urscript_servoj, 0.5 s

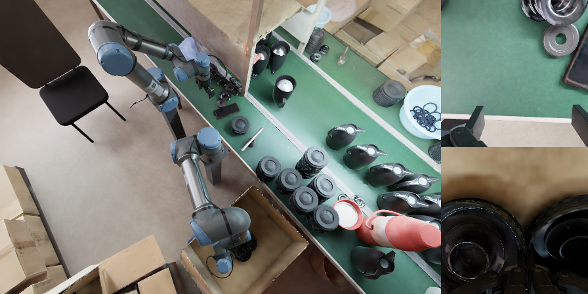R joints -200 -166 -91 -23 110 58, -233 -760 -270, 37 4 -93, -16 99 -2, 3. L joints -101 -73 -152 -44 90 -15, 219 71 130, 0 0 -100, 6 -100 0, 87. Camera -242 -622 1361, 23 27 -94, 76 -65 0
servoj([-3.4944, -2.8911, -1.5812, -0.4072, 1.9136, 1.0125]) # right
rq_move(246) # right
servoj([-1.7709, -1.2770, -2.6606, -0.7720, 1.5752, -0.2657]) # left
rq_move(2) # left

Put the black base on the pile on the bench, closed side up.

servoj([-3.4892, -2.6899, -1.7132, -0.4745, 1.9142, 1.0182]) # right
rq_move(255) # right
rq_move(0) # left
